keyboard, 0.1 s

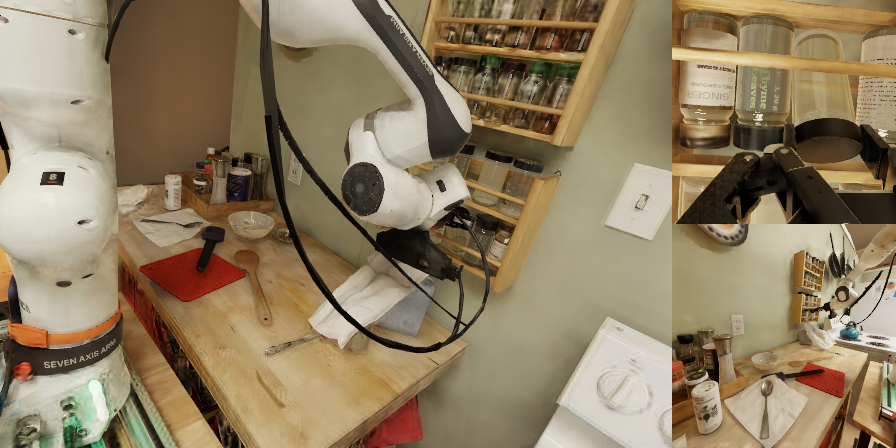R 292 226 699, 68 28 68, -72 7 69, 50. Camera 522, 7 37 92, 98 -19 0

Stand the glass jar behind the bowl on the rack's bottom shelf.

> x40
